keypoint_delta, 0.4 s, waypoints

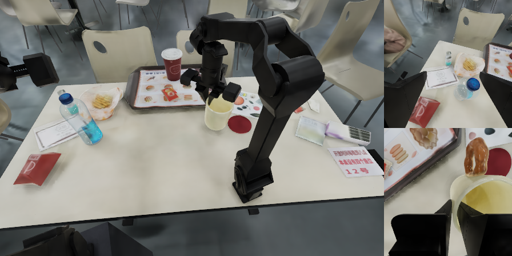R 55 438 467, 0 100 0, 87 0 -49, 5. L -399 276 359, -29 65 70, 92 -1 39, 86. Camera 547, 0 78 63, 100 0 0

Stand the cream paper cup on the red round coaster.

R564501521513500507487500495 L500500500499500500499500499
